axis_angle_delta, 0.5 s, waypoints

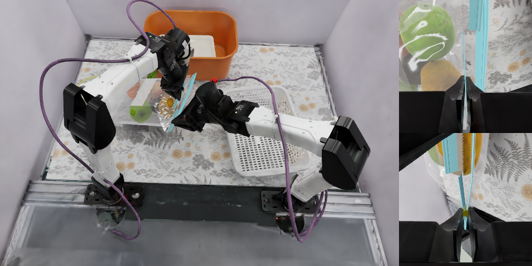R 211 95 174, 40 69 -61, -19 -59 -78, 8. L 315 96 169, 24 -23 -94, -28 -95 15, 1. Camera -180 20 853, 46 0 -89, 4 -100 2

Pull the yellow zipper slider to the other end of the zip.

right position: 0.7 0.5 0.8; rotation: 0.70 -0.66 -0.28 2.3; gripper: 0.0
left position: -0.2 0.2 0.0; rotation: 0.87 0.23 -0.43 0.9; gripper: 0.0
